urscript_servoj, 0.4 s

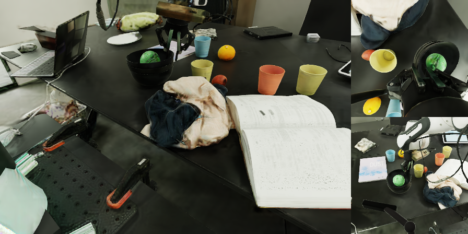R joints -1 37 16 -103 -1 136 -22, 611 188 101, -11 15 -98, -56 81 19, 29. Camera 53 -317 378, 60 54 -59, 65 -76 -2
servoj([-0.0135, 0.6513, 0.2835, -1.7927, -0.0102, 2.3686, -0.3768])
rq_move(170)

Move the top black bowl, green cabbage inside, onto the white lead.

servoj([-0.0103, 0.6600, 0.2823, -1.7802, -0.0119, 2.3650, -0.3747])
rq_move(254)
